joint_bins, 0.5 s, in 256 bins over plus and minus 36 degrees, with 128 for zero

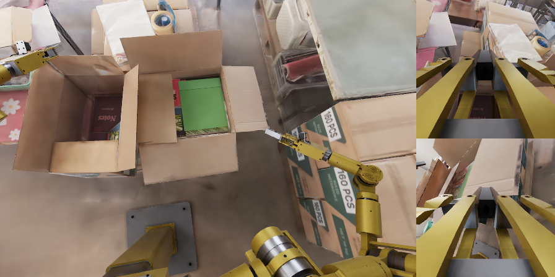R joints 41 -27 -41 -68 139 70 -41, 430 -610 318, 62 64 -45, 22 -69 -69, 0. L joints -4 77 -7 -57 -50 63 -68, 797 164 473, 77 -20 -61, -7 -97 23, 0. Camera 228 -247 1139, 24 -11 -96, -15 -99 8

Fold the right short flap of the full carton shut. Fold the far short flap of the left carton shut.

156 86 86 130 155 113 86 0 128 128 128 128 128 128 128 0
